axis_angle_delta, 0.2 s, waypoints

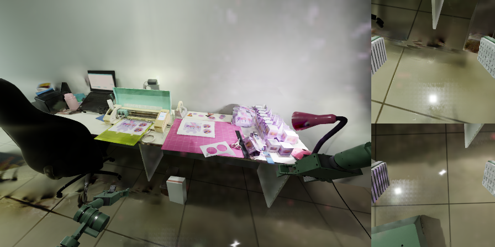R 433 -419 143, 46 -12 -88, -25 -97 0, 85. L 605 435 -214, 72 2 -69, 0 -100 -3, 85. Base. Head 0 32. Camera 105 2 594, 86 0 -51, 0 -100 -1

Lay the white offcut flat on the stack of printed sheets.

right position: 0.0 0.0 0.0
left position: 0.0 0.0 0.0
base: 0.5 -0.2 1.2
